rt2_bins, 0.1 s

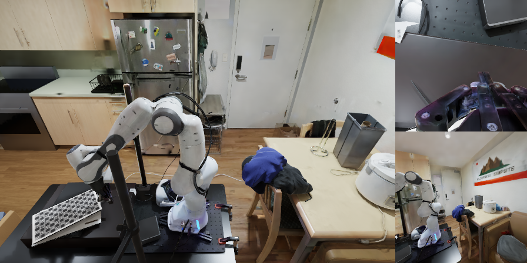R 18 442 153, -7 -28 -96, -99 -11 10, 4. Camera -669 11 1017, 84 -3 -54, -3 -100 0

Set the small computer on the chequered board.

0 128 118 124 129 128 133 255
